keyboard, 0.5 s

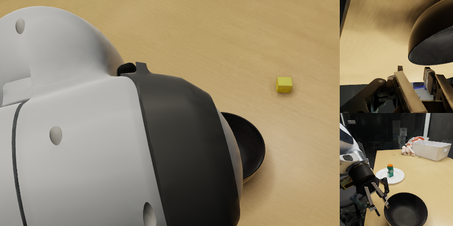R 75 747 493, 77 64 6, 6 -16 98, 35. Camera 856, 0 77 64, 100 0 0

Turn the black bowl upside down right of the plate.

> f1 w1
